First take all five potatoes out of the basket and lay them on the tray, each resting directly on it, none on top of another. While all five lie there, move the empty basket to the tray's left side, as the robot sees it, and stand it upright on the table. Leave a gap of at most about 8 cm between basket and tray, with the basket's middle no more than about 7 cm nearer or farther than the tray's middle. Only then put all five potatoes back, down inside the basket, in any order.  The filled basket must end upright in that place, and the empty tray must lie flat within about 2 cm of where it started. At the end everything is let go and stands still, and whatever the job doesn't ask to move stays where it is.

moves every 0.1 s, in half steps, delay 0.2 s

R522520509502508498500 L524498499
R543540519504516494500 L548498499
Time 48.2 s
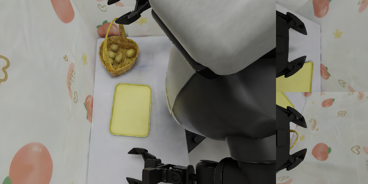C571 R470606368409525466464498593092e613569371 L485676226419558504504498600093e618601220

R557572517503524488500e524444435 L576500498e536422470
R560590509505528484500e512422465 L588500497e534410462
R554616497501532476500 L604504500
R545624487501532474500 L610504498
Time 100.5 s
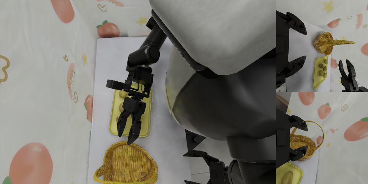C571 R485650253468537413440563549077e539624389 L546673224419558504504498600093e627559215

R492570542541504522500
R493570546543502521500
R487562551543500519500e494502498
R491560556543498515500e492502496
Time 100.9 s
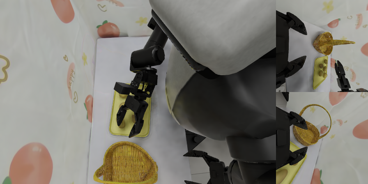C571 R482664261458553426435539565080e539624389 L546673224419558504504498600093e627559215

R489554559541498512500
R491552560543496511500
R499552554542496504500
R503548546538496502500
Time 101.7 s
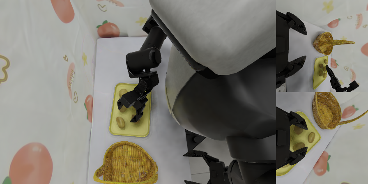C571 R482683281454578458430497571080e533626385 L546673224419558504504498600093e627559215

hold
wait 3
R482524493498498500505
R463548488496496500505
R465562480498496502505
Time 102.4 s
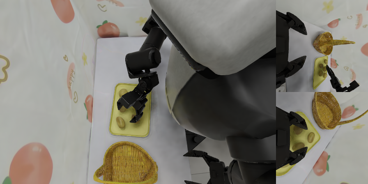C571 R481684279455578457429498571080e532627384 L546673224419558504504498600093e627559215

R478564469496498502500
R492554463
R489544475
R493516486500500500460
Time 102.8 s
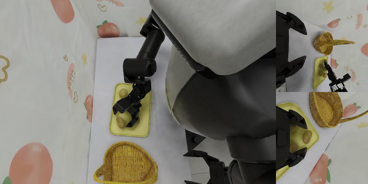C571 R475697274455576454428499570085e530628381 L546673224419558504504498600093e627559215

R498498496500500500460
R500494498500500500460
R498496500500500500464
R496496500500500500464
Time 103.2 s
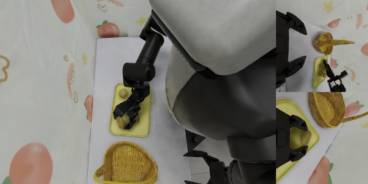C571 R475699272455577454428499570069e529629378 L546673224419558504504498600093e627559215

R494496500498500500464
R494496498
R496496500
hold
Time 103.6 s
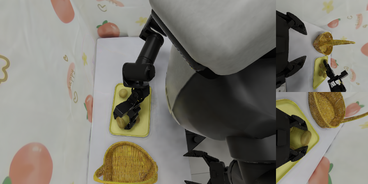C571 R474698272455577454428500569069e529629378 L546673224419558504504498600093e627559215

hold
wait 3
R501470484500492504490
R502438468498484508490
R499404446493476512490
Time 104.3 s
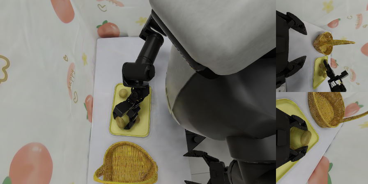C571 R474695271456576452426499567069e526628378 L546673224419558504504498600093e627559215

R504394438493470512490
R505402412491466514490
R506418390491464516490e441502445
R513464377491464516490e446502433
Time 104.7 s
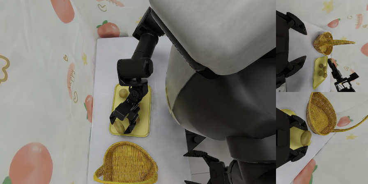C571 R475676257461570440413495550069e518628373 L546673224419558504504498600093e627559215

R515500371489466515490
R521544379493468514490
R521558383495470512490
R520568391495472512490
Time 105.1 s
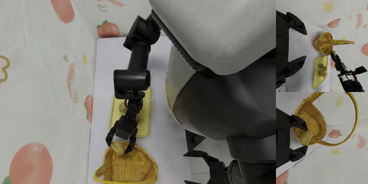C571 R477677231470561427405488529069e509628360 L546673224419558504504498600093e627559215

R516566393493474512490
R515566413496478508490
R510558428498482508490
R505550452500490506490
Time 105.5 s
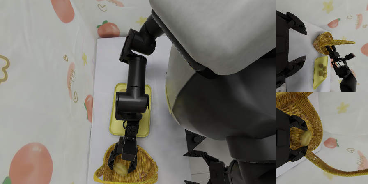C571 R480688211479555419402483514069e505627346 L546673224419558504504498600093e627559215

R504546468500494502490
R503528484
R504514496
R506502498
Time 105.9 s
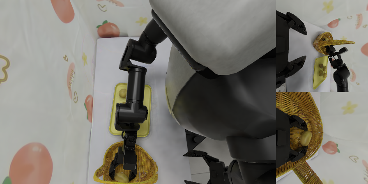C571 R480695205481554418402481510069e505627338 L546673224419558504504498600093e627559215

R506500496
R506500496
R506500496
R506502498
R504502500
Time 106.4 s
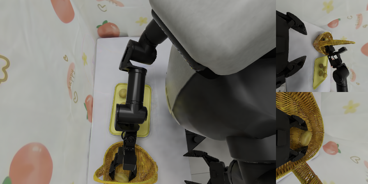C571 R480695205481554418402481510069e506627338 L546673224419558504504498600093e627559215

hold
hold
hold
R500500500500500500514
R500500500500500500512
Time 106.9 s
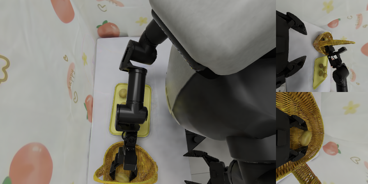C571 R480695205481554418402481510069e506627338 L546673224419558504504498600093e627559215

R500500500500500500510
R500500500500500500505
hold
hold
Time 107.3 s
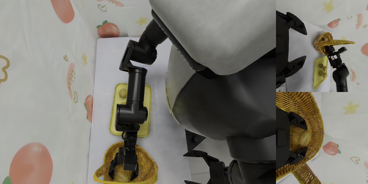C571 R480695205481554418402481510080e505627339 L546673224419558504504498600093e627559215

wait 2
R503482524502504498500
R505462548504506494500
R504444576507514490500
R501436592509518486500
R506436605509520482500
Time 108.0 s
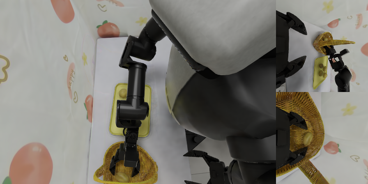C571 R482688217479560423402486515080e506627349 L546673224419558504504498600093e627559215

R502438612511524483500
R503448616511526483493
R503454616511526483493e559514559
R507474625511528483494e573516556
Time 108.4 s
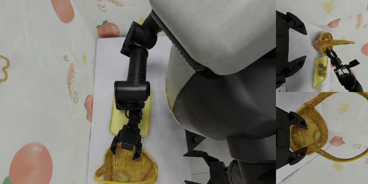C571 R483679237476568431404495528079e510628361 L546673224419558504504498600093e627559215

R511482625509528482500
R521500629511528483500
R521506625509530484500
R533516626511530483500
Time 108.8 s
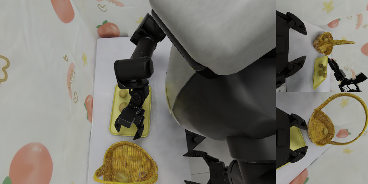C571 R487676265472578443412504548073e526629375 L546673224419558504504498600093e627559215

R537522628513530483500
R541520621513530483500e573472560
R543518617517528483500e559468557
R538512598517524483500
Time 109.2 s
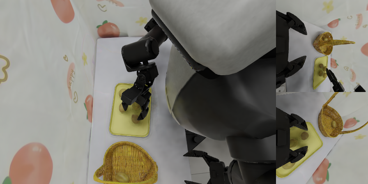C571 R494679287471584455423508564073e540627383 L546673224419558504504498600093e627559215

R535506582517522483500
R517504545511514491500
R503504512502506496500e493490514
Re485490517
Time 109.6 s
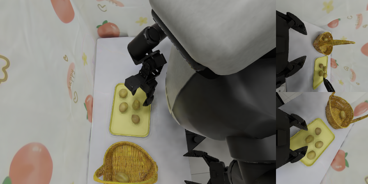C571 R501680302475591468434509575073e547624389 L546673224419558504504498600093e627559215

R500500506
hold
hold
hold
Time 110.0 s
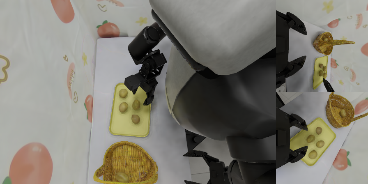C571 R501681302476591468435509575073e547623390 L546673224419558504504498600093e627559215

hold
R488528499
R478556499500502502500
R484572491504502500500
R497572482e483512485
R501558474e481510485
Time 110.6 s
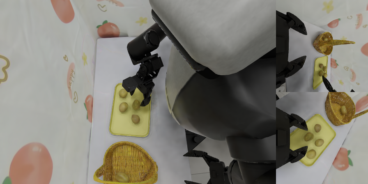C571 R496689302473591470436507576073e546624390 L546673224419558504504498600093e627559215

R499546482
R503522490502498498460
R502500494500500498460
R502496496500500500466
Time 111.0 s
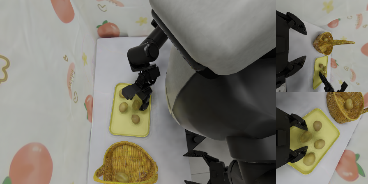C571 R496698299474592470435507576067e544625388 L546673224419558504504498600093e627559215

R498498500500500500480
R502500498500500500480
R502500496498500500480
hold
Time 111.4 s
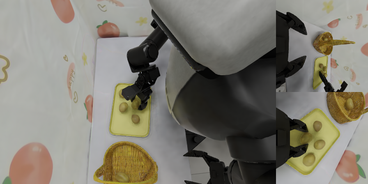C571 R496698299475592470435507576053e544625387 L546673224419558504504498600093e627559215

R504500498
hold
hold
R503472486496492504490
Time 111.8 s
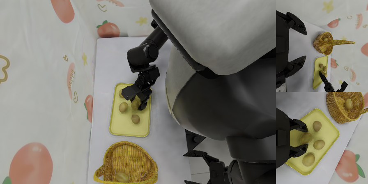C571 R496697298474592469435507575053e543625388 L546673224419558504504498600093e627559215

R500442474492484508490
R491422443483474513490
R482418425481470517490
R481426405481468517490
R478434391479468515490
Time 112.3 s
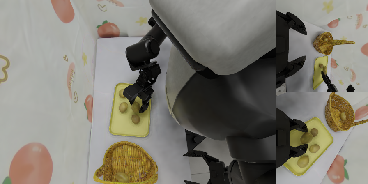C571 R496685289474587457423509564053e538625387 L546673224419558504504498600093e627559215

R479442381479470513490
R481452381483470511490
R487466375485470509490e410506429
R487474373487470509490e410498425
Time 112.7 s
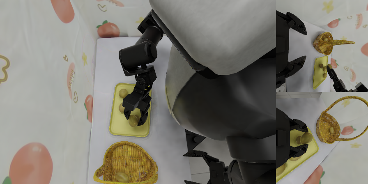C571 R494674266479578441411510544053e525628378 L546673224419558504504498600093e627559215

R495494376490470507490
R499508374492472506490
R511534382496472504490
R519546387498472506490
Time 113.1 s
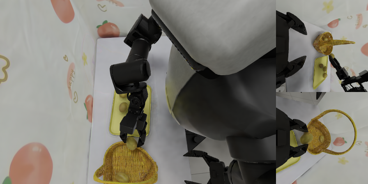C571 R493673237491571430403509521053e509627361 L546673224419558504504498600093e627559215

R528564403500476506490
R533568412498478504490
R530570436500482502490
R523564449502486502490
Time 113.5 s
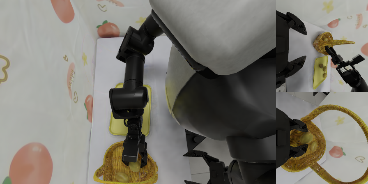C571 R499683219500569428400507506053e503626347 L546673224419558504504498600093e627559215

R514554465502490502490
R507542476500494502490
R499524490
R498508496
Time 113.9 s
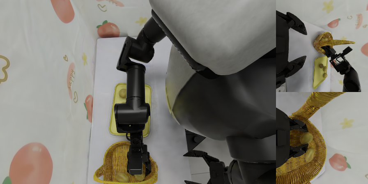C571 R502694211505570428400506499053e503626339 L546673224419558504504498600093e627559215

R500498496
R500498496
hold
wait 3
R500500500500500500514
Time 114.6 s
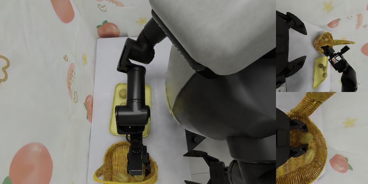C571 R502695211505569428400506499053e503626338 L546673224419558504504498600093e627559215

R500500500500500500512
R500500500500500500510
hold
hold
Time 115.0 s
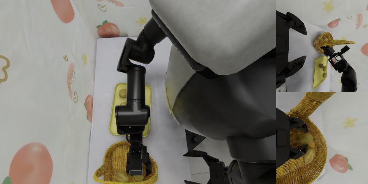C571 R502694211505569428400506499063e503626338 L546673224419558504504498600093e627559215

hold
hold
R487480515502506500500
R476458529502510500500
R456442542502518502500
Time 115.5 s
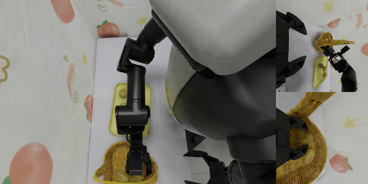C571 R502694212504570429400506500063e503626340 L546673224419558504504498600093e627559215

R445442553502524502500
R444444573504530502500
R445446593506532504500
R458454606504528504505
